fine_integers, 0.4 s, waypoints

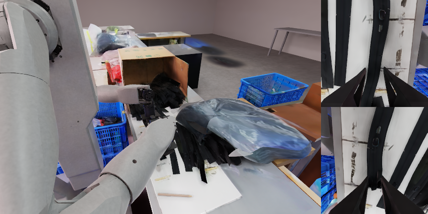R 366 -199 18, -3 20 -98, 100 9 -1, 30. L 379 -5 15, -1 -26 -96, -100 6 0, 43. Camera 174 -689 628, 30 79 -54, 94 -35 0
36558,-19882,1752,-20092,-21984,-1917,3014,37936,-513,1505,20131,-21405,2727,4350

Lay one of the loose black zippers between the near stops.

36558,-19885,1752,-20110,-21975,-1906,0,37848,-683,1033,20109,-21465,2770,4338
